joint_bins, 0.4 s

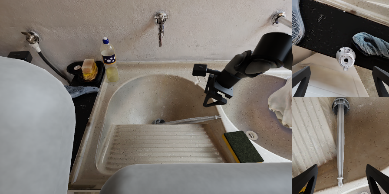R joints -38 72 -38 -138 25 62 -48, 432 -162 85, 11 30 -95, 94 -35 0, 70. L joints -42 117 -44 -114 36 -3 -67, 365 424 177, 11 -33 -94, -95 -31 -1, 89. Torso joints 701. Base. Camera 63 62 479, 69 1 -72, 0 -100 -1

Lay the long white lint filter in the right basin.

125 128 124 128 127 132 130 197 128 128 128 128 128 128 128 252 128 128 128 128
